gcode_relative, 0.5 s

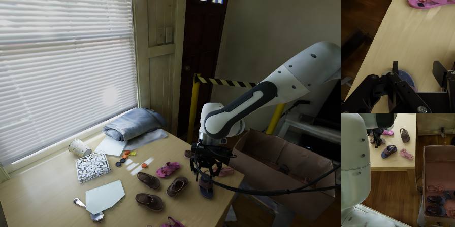R 499 319 124, -35 29 -89, 73 68 -7, 55. Camera 176 702 754, 73 -45 -52, -51 -86 3

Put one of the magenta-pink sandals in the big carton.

G91 G1 X-33.0 Y49.4 Z6.9 A-5.6 B-5.2 C-2.6 S54.2
